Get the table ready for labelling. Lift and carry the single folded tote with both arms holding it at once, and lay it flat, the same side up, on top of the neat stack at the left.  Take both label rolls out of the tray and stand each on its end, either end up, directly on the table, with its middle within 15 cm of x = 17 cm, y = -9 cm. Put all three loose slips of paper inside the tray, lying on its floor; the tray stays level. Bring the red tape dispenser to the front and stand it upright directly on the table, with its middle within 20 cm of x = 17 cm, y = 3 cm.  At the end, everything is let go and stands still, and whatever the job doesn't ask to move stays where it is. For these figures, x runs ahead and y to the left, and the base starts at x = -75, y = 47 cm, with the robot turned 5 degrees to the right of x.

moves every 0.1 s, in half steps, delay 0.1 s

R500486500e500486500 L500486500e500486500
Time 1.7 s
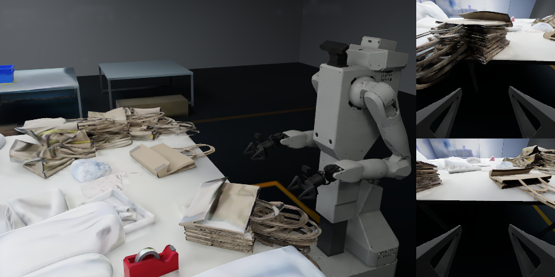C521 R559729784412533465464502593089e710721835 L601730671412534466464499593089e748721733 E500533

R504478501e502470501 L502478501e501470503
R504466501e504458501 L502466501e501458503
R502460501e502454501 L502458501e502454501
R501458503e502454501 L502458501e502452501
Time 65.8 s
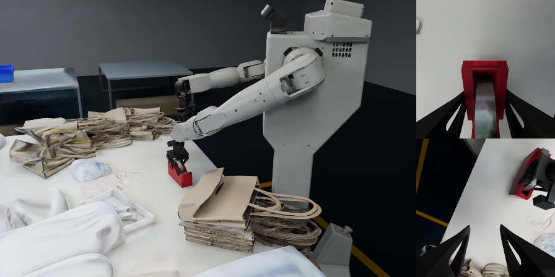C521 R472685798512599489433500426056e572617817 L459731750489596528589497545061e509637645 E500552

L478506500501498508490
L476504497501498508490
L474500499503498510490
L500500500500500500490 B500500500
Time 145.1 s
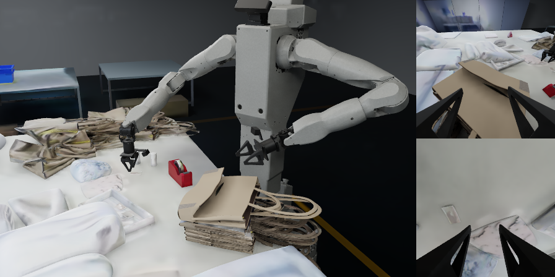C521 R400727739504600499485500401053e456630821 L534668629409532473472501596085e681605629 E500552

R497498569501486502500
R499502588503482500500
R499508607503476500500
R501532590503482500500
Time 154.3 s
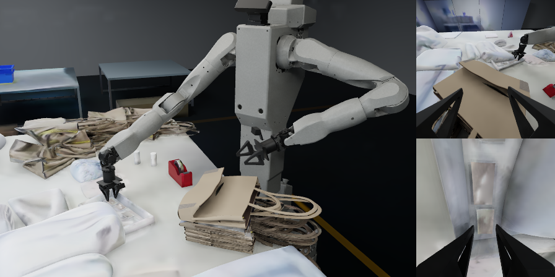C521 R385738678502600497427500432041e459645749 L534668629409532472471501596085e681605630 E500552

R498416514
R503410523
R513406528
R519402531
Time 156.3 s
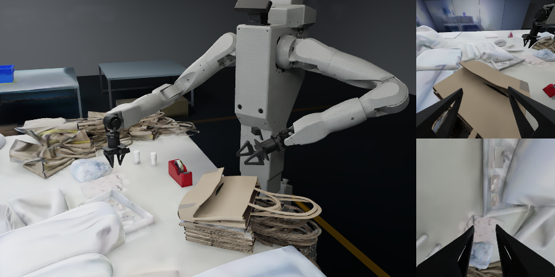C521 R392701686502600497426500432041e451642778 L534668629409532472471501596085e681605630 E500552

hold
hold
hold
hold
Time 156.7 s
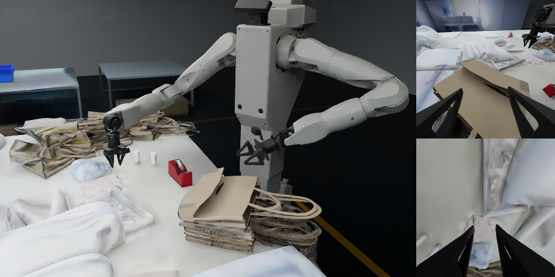C521 R392701686502600497426500432041e451642778 L534668629409532472471501596085e681605630 E500552

hold
hold
hold
hold
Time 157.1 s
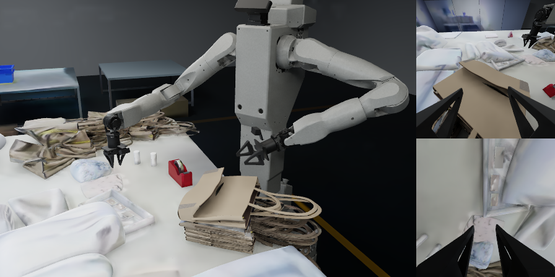C521 R392701686502600497426500432041e451642778 L534668629409532472471501596085e681605630 E500552

done
